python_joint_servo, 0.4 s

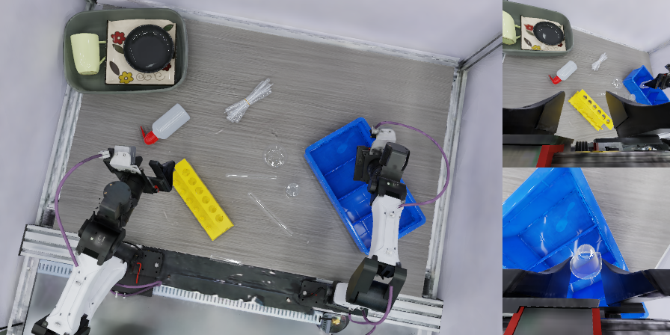R joints -7 98 67 -31 -7 -13, 384 -330 74, 48 8 -87, 16 -99 -1, 55. L joints -15 47 55 -34 -5 -24, 271 236 271, 89 -13 -43, 2 -94 33, 86. Camera 147 -22 1526, 12 1 -99, 18 -98 1
right.servo_j([-0.115, 1.717, 1.175, -0.533, -0.131, -0.228])
right.gripper.move(0.055)
left.servo_j([-0.260, 0.814, 0.951, -0.587, -0.096, -0.420])
left.gripper.move(0.086)

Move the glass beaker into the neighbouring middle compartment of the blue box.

right.servo_j([-0.111, 1.740, 1.161, -0.485, -0.123, -0.208])
right.gripper.move(0.014)
